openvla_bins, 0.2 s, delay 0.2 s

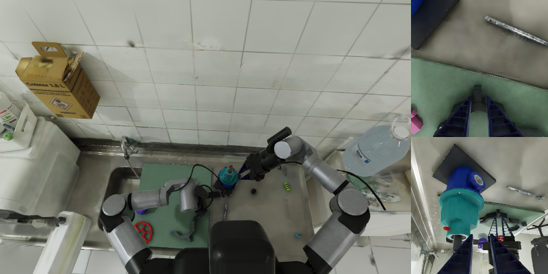R 164 179 1027, -49 50 71, 22 86 -46, 25. L -8 338 1097, 26 42 87, 21 86 -47, 22. Camera 1170, -1 -48 -88

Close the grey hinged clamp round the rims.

127 134 126 128 128 128 62 126 125 126 128 127 126 58
